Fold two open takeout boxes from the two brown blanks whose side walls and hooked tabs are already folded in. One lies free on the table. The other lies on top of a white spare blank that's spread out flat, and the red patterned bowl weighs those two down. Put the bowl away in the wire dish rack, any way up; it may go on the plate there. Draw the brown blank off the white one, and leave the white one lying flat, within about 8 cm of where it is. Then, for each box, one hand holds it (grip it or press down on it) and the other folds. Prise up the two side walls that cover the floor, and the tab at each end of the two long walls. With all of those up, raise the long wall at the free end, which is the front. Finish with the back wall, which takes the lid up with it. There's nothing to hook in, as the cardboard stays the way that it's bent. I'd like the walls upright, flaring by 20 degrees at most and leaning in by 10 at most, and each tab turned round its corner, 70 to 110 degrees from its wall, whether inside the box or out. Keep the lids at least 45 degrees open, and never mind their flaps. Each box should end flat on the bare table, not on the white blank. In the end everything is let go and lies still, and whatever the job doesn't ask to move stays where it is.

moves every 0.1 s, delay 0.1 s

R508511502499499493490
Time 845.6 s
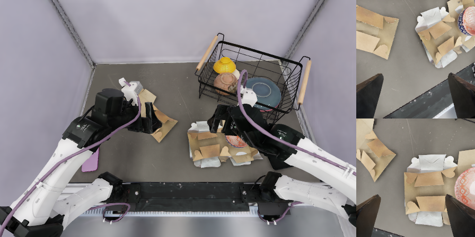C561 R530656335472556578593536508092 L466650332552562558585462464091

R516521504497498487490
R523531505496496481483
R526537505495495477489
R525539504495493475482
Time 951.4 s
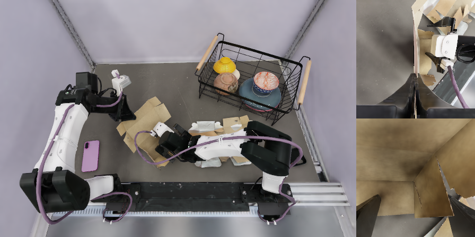C561 R484706332462573557563475573091 L450657342570563533566459437002

R507504498499499496500 L500498503
R507504498499499496500 L500498503
R507504498499499496500 L500498503
R504495499499499496500 L500498503
R501486500499499496500 L501499502
R504481496499500496500 L500498503
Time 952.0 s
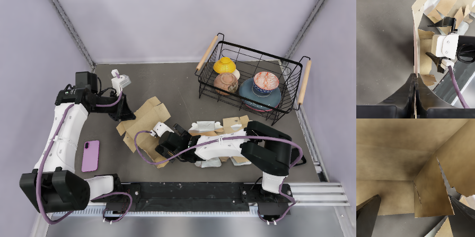C561 R484706332462573557563475574091 L450656342569564534567460438002

R506476493500499497500 L500497502
R506471492500495499500 L497502505
R506466492500491500500 L493507508
R501462492500485503500 L485519515
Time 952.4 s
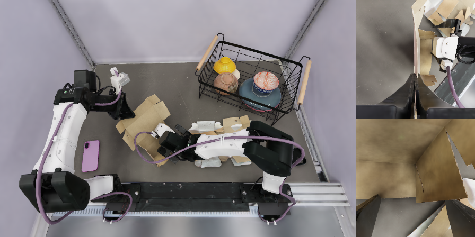C561 R489706329469579553560472575091 L449654343569563536568462437002

R493456494500481508500 L479530519497502499498
R487455498501482511500 L481533519496503498498
R484455499502481512500 L483535518498505498498
R484457500502481511500 L484535516499505497498
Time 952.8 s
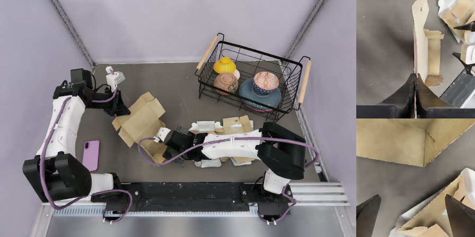C561 R493703325465583544546474585091 L442661350566565537571462440002

R484458499502480511500 L484537516500505496498
R483457499501480511500 L484543516499505496498
R482456498501480512500 L486547514499505496498
R482455498501479512500 L488550512499505496498
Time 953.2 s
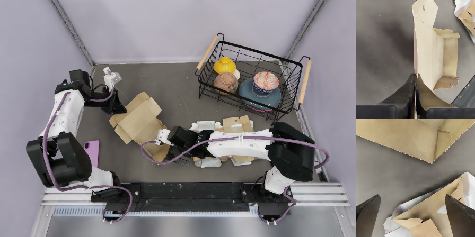C561 R494700322460585533531479593091 L435669357566565537571463440002

R480457501503484513500 L494540504499505495498
R476455501503483514500 L496542502498504495498
R471453501503482514500 L498544500498504495498
R470451502503482514500 L498547500498504494498
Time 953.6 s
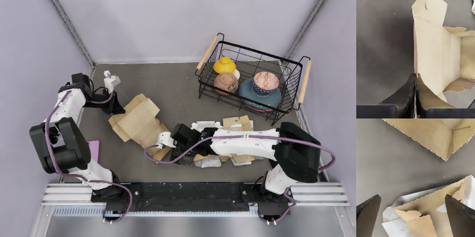C561 R496699320457588522516483597091 L430679362566566537570465438002

R463448503502478515500 L498554499497504494498
R458449503502476515500 L498556498497503494498
R462454504502480515500 L502543495498503494498
R461463504501478513500 L504538492498503495498
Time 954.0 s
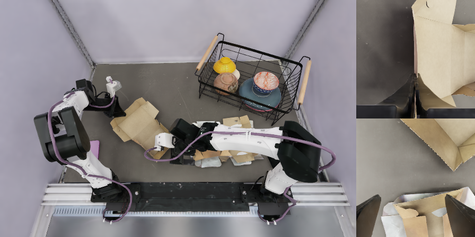C561 R492693318452587510498487599091 L427692365566566536570464438002

R462471504500476511500 L506533491498503495498
R459474506499473511500 L507532490498503494498
R457474508499471512500 L507534487496503494498
R458474508499469512500 L508527485496503494498
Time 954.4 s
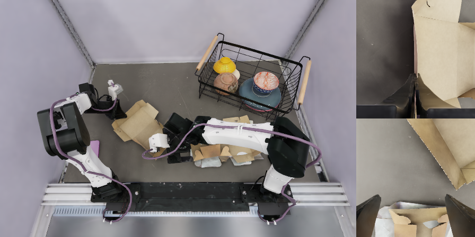C561 R487693318452588496478493597091 L426699367566566537570465438002

R459476508498468512500 L508519485496503494498
R461478508498468512500 L509514484496503494498
R463480508498468512500 L509513483496502494498
R466481507497468511500 L510513483495502493498
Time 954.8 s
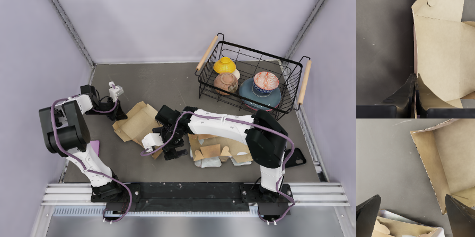C561 R480694320455587478454499589091 L426701367566565538570466437002

R466481507497468511500 L510513483495502493498
R473490504498476511500 L509511484495502494498
R481498501500484511500 L506507489496502496498
R487495499500491511500 L504502493498501497498
